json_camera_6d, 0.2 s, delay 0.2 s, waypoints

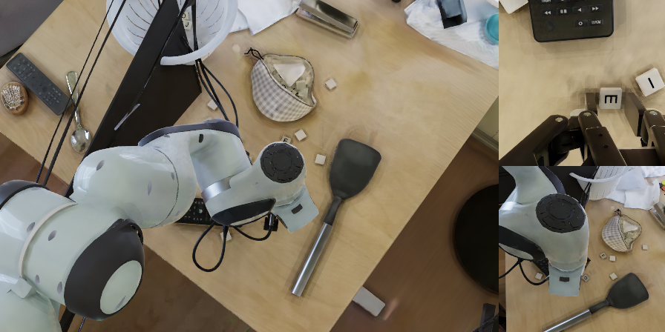R 50 82 1432, 0 26 97, 16 -95 25, 31. Camera 1421, 0 -26 -97
{"arm": {"position": [0.050, 0.082, 1.432], "rotation": [-0.988, -0.153, 0.038, 0.157, -0.954, 0.254], "gripper": 0.031}}

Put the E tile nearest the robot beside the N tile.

{"arm": {"position": [0.051, 0.082, 1.434], "rotation": [-0.987, -0.153, 0.044, 0.159, -0.954, 0.254], "gripper": 0.027}}
